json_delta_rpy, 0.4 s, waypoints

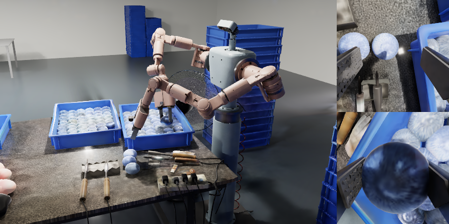R 387 -73 154, 5 39 -92, 51 -80 -31, 60. L 626 66 164, 29 -28 -92, -31 -93 18, 73. Camera 986 1615 864, -32 -88 -34, -94 34 0

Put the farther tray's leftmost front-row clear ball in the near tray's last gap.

{"right": {"position": {"x": -84.0, "y": 16.9, "z": 13.0}, "rotation": {"roll": 3.0, "pitch": 1.1, "yaw": 8.1}, "grip": 0.69}, "left": {"position": {"x": -1.4, "y": 0.3, "z": -3.4}, "rotation": {"roll": 0.2, "pitch": 0.1, "yaw": 0.2}}}
